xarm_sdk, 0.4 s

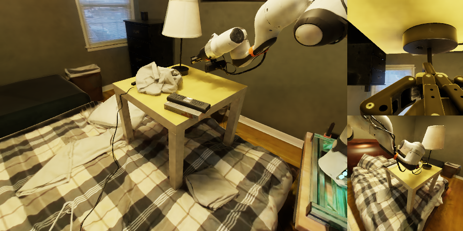R 792 -154 92, 79 -29 -55, 35 94 0, 0. Camera 274 769 413, 48 -67 -56, -81 -58 0
arm.set_servo_cartesian([791.5, -154.0, 91.9, 179.5, 56.8, 159.3])
arm.set_gripper_position(4)

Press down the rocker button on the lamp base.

arm.set_servo_cartesian([845.0, -170.1, 72.1, 180.3, 61.6, 159.0])
arm.set_gripper_position(1)
